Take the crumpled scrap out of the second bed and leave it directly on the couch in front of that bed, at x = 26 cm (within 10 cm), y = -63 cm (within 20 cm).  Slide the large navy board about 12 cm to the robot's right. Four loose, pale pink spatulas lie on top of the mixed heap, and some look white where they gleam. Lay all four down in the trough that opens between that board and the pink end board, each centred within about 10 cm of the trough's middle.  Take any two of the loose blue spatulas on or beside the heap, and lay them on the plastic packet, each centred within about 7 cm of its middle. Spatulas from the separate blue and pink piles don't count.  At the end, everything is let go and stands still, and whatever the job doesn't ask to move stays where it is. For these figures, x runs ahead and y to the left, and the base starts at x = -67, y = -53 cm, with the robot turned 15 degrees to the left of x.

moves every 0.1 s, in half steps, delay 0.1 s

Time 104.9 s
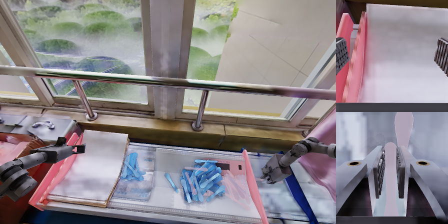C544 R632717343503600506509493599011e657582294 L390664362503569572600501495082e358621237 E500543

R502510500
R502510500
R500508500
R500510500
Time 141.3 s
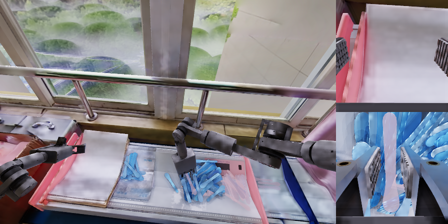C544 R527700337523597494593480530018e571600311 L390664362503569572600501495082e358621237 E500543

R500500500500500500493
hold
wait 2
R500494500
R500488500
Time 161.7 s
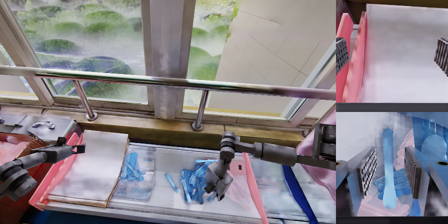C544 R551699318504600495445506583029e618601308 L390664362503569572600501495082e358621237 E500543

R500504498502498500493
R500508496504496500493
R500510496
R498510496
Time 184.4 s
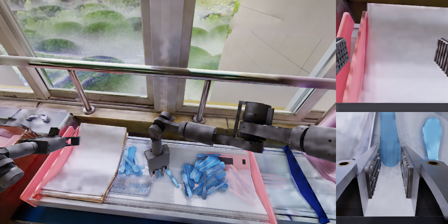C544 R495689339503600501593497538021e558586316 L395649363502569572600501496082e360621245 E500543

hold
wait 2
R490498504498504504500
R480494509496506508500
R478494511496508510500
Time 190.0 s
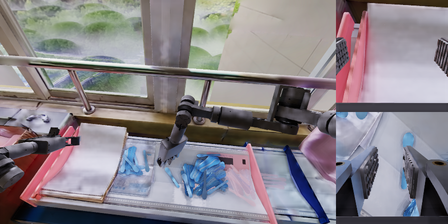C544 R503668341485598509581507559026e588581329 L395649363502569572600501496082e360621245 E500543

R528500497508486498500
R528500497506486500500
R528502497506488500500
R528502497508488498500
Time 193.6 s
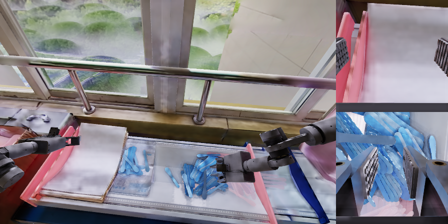C544 R554668334470589535502464593026e641561325 L395649363502569572600501496082e360621245 E500543

R528506497508488500500
R530508495508488498500
R526508495506488498500e516486495
R522508495504490500500e514484495
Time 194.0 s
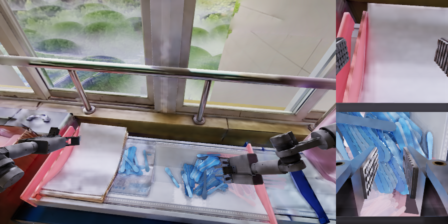C544 R560669333467587537492459591026e646559323 L395649363502569572600501496082e360621245 E500543

R528508497504492498500
R528510495504492498500
R526510495504492500500
R528510495504492500500
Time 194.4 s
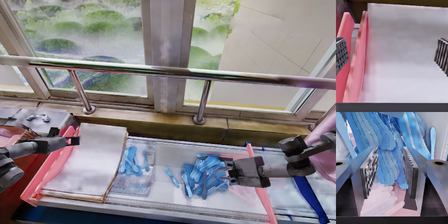C544 R564670333466586538487456589026e649556321 L395649363502569572600501496082e360621245 E500543

R528512497504492498500
R526514497504494498500
R522512495504494500500
R520512495502494500500e508494496
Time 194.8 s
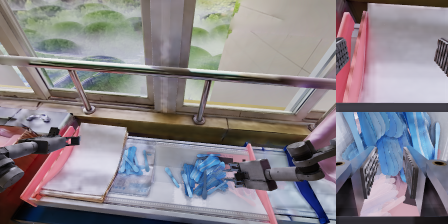C544 R569673331463585538481453586026e654556318 L395649363502569572600501496082e360621245 E500543

R520510497502494498500e504492500
R516508497504494498500
R512508498
R512508498500498500500
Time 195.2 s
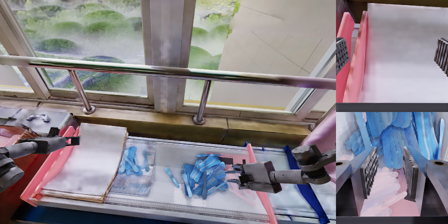C544 R573674331463584539477451584026e656555317 L395649363502569572600501496082e360621245 E500543

R512508498502496500500
R512508498
R510506498502498500500e500496502
R508506500e498494504
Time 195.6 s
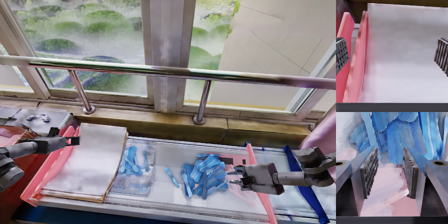C544 R575676330462584539476450583026e657555315 L395649363502569572600501496082e360621245 E500543

R508506498500496500500
R508506498500496500500
R506504500502496500500
R508506500
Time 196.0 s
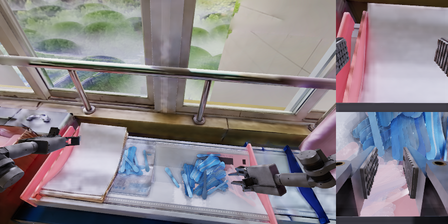C544 R577676330460583539473449582026e657555315 L395649363502569572600501496082e360621245 E500543

R508506498502498498500
R508506498
R508506498500498500500
R508506498502496500500
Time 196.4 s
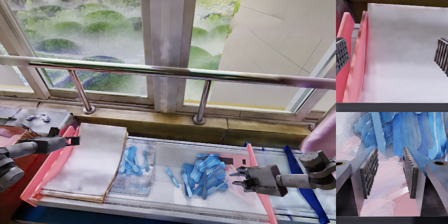C544 R578678330460583539472449581026e658555314 L395649363502569572600501496082e360621245 E500543

R510506500
R506504498
hold
hold
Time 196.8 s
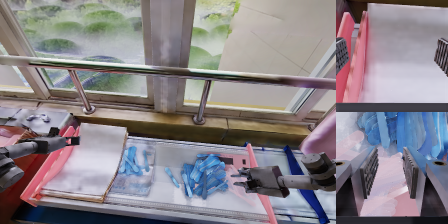C544 R579678329460583539471448580026e659555313 L395649363502569572600501496082e360621245 E500543

hold
hold
R498506502502496498491
R496510502504494496491
R494512500504496494494
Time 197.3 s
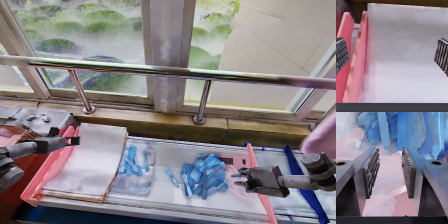C544 R580679330461583539468448579015e659556314 L395649363502569572600501496082e360621245 E500543

R492510500502496494500
R492508498502494496500
R494508502504496496500
R498506500
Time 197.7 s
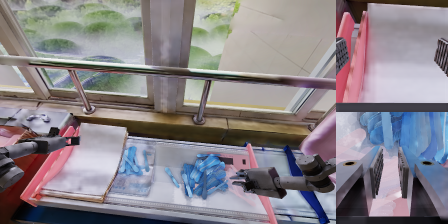C544 R579681330463584540463447577015e656558316 L395649363502569572600501496082e360621245 E500543

R496506498500496498500
R496508500502494496500
R494508502504496496500
R494508500502496496500e479506515
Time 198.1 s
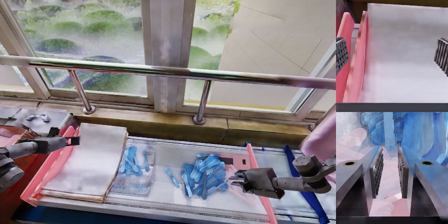C544 R578682330464584540460447575015e654559317 L395649363502569572600501496082e360621245 E500543

R494508500502496496500e477504517
R492508502504496496500
R492508500502496496500
R496506498
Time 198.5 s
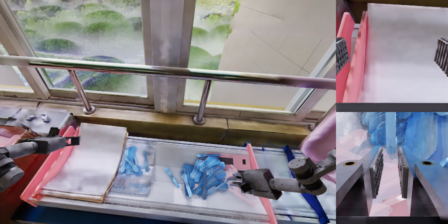C544 R577684330466585541456447573016e650560319 L395649363502569572600501496082e360621245 E500543

hold
hold
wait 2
R498504502
R496506502
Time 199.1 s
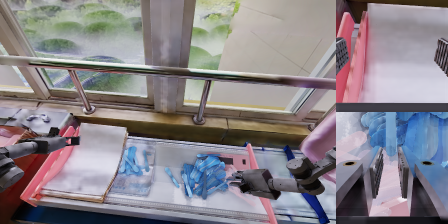C544 R577685330466585541456447572016e649561320 L395649363502569572600501496082e360621245 E500543

R494508502502500500500
R494508502
R496504498
hold
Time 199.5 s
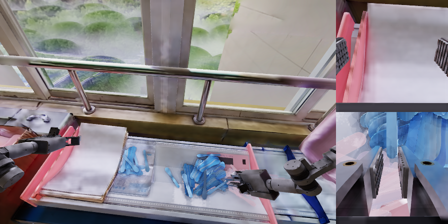C544 R576686330466585541455447572016e649562320 L395649363502569572600501496082e360621245 E500543

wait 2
R498504502
R496506502
R496506502
R496506502
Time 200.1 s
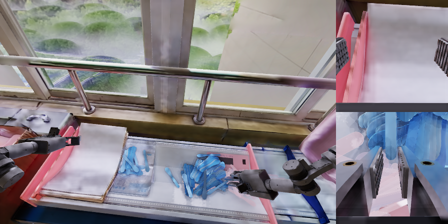C544 R575686331466585541455447572016e648563320 L395649363502569572600501496082e360621245 E500543

R496506502
R496506502
hold
hold
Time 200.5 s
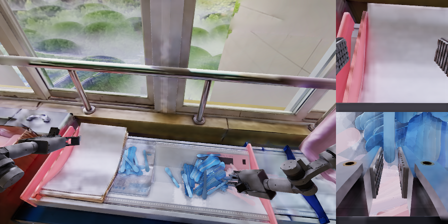C544 R574687332466584541455447572016e647564321 L395649363502569572600501496082e360621245 E500543

hold
hold
R500500500500502500495
R500500500500502500495
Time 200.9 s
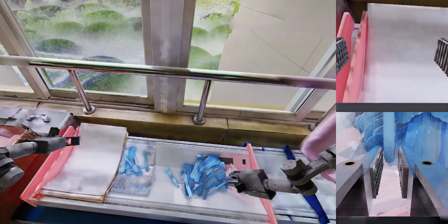C544 R574687332466584542455447572015e647564321 L395649363502569572600501496082e360621245 E500543

hold
hold
hold
hold
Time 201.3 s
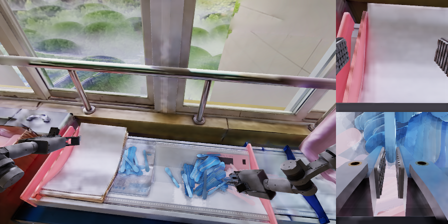C544 R575687332467584542456447572011e647564321 L395649363502569572600501496082e360621245 E500543

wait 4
R502498498
R504492496
R506484494
R506478494
R504466496
R504456498
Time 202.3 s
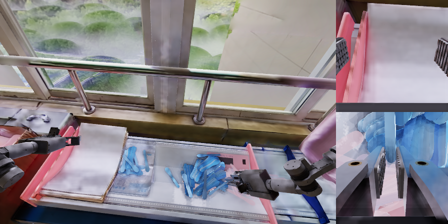C544 R575683330466584541456447572011e648562320 L395649363502569572600501496082e360621245 E500543

R502474500
R500494502
hold
hold
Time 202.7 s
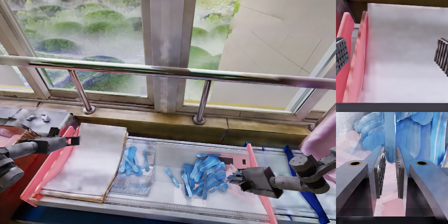C544 R575678330466584542456447572011e649557321 L395649363502569572600501496082e360621245 E500543

R496494500
R494486500498502502500
R478468505496510504500
R466452509494514504500
R458456510490518508500
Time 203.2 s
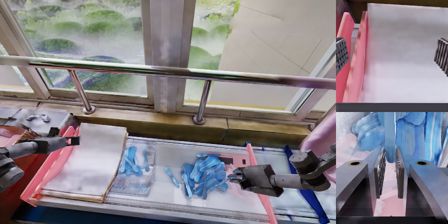C544 R574674330468585541460448576011e648555322 L395649363502569572600501496082e360621245 E500543

R454468510488524508500
R462482510490522508500
R466490507492516508500
R472494507490516506500
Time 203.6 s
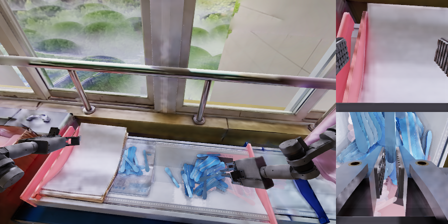C544 R564668332469586540478453586011e642552326 L395649363502569572600501496082e360621245 E500543

R476496505492514504500
R476496507494514504500
R472500505492514506500e473498513
R472500507492516506500e471498515
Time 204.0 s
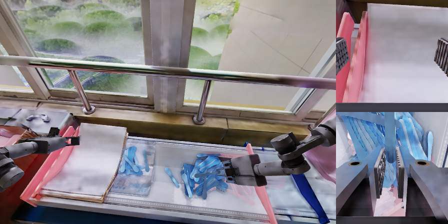C544 R560667333470588538489458590011e639553328 L395649363502569572600501496082e360621245 E500543

R472498509492514504500
R472500505492514506500
R472500507494516506500
R472502505492516504500
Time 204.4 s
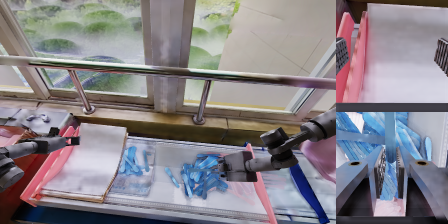C544 R554667334470588536502463593011e634553330 L395649363502569572600501496082e360621245 E500543

R472502505492516506500
R472500507492516506500
R472500505492514506500e474498511
R472500507492514506500e474496511
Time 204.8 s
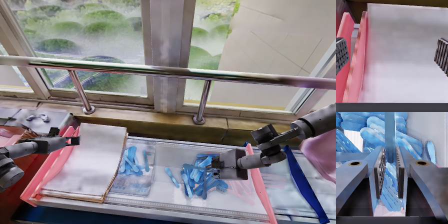C544 R547667336470589534517470594011e630555332 L395649363502569572600501496082e360621245 E500543

R472500507492516504500
R472500507492516504500
R470500505492514506500
R472500507492516506500
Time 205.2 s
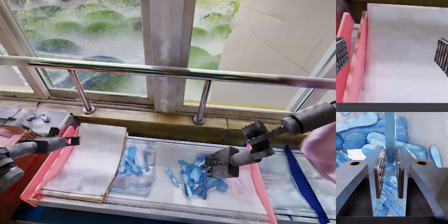C544 R542667337471590532529476593011e625556333 L395649363502569572600501496082e360621245 E500543

R472500507492516506500
R472502505492516506500
R472502505492516504500
R472500505492516504500
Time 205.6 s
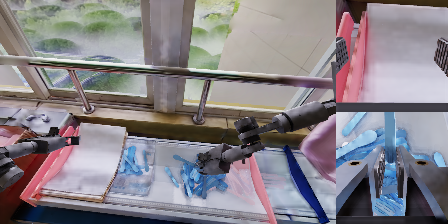C544 R536667338471591530540483590011e622558333 L395649363502569572600501496082e360621245 E500543

R472500505492514506500
R472502505492514506500
R472502505492516506500
R472502505492516506500
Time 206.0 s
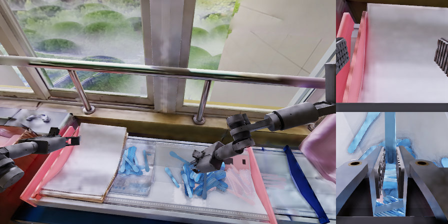C544 R530667340470591528552491585011e619561334 L395649363502569572600501496082e360621245 E500543

R474502505492516506500e482506503
R474502505490516506500e482506503
R472502505490516504500
R472502505492516504500
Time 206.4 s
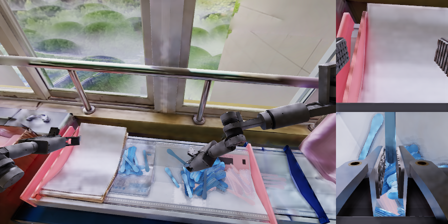C544 R524668341470592526563499578011e615563334 L395649363502569572600501496082e360621245 E500543

R474502505494514506500
R474504505492516506500
R474504503490518506500
R472502505492516506500
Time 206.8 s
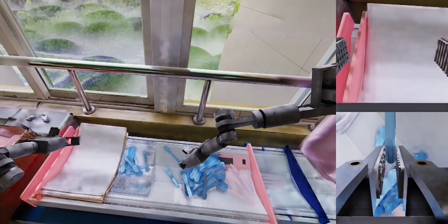C544 R518668342469592524572507569011e612566334 L395649363502569572600501496082e360621245 E500543

R476504505492514504500
R476504503492512504500
R474504505494512504500
R472506505494514504500e486528493
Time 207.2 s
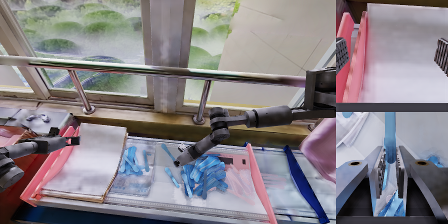C544 R513669343468592523578512561011e609570333 L395649363502569572600501496082e360621245 E500543

R472506503492514504500e486528493
R474506501494510504500
R474506505498506502500
R472508505496506502500
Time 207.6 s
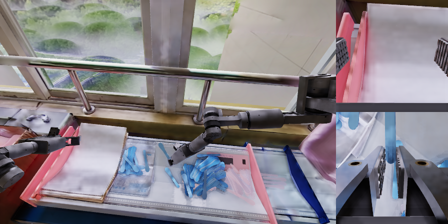C544 R507670344467592521583517554011e605574332 L395649363502569572600501496082e360621245 E500543

R472506505496506502500
R478506503498504502500
R476506503498504502500
R474508503496506502500
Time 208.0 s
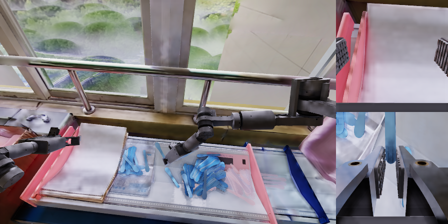C544 R503671345467592521584519551011e601576332 L395649363502569572600501496082e360621245 E500543

R472508503496506502500
R474508503496506502500
R478506503498506502500
R478508503498506502500e484520491
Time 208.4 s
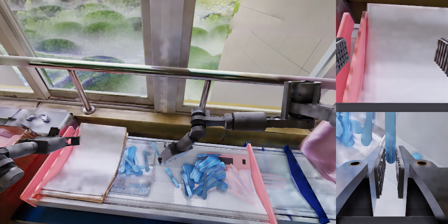C544 R497673346466592520586522545011e595578330 L395649363502569572600501496082e360621245 E500543

R474510503496504502500e480522489
R472512503496506502500
R474510503498506502500
R476508501496504502500
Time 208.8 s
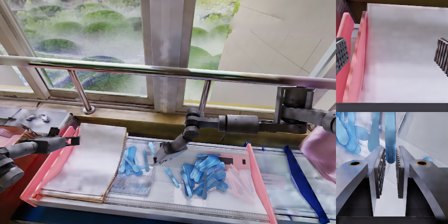C544 R492675347466592520588524542011e591581329 L395649363502569572600501496082e360621245 E500543

R478508503496506502500
R476510503498506502500
R474510503498506502500
R474510503496506502500
